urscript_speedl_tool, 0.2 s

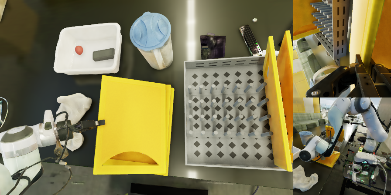R -361 714 104, 84 49 24, -50 86 -1, 13. Camera 906, -23 94 26, 97 24 0

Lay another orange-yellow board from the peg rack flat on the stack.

speedl(in_tool([0.006, 0.160, 0.030, 0.34, 0.02, -0.10]), a=5)
rq_move(255)
